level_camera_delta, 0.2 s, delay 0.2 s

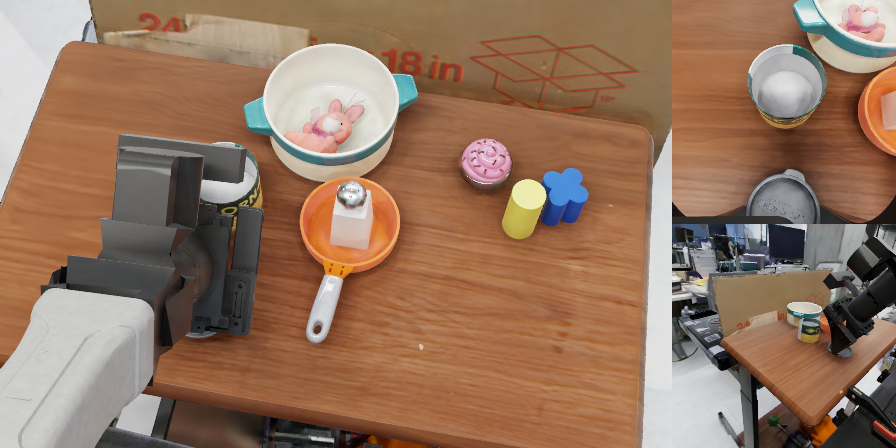R -120 773 326, 8 83 56, 99 0 -14, 64. Camera 798, 0 89 46, 100 0 0

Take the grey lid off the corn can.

R499504500500499500496
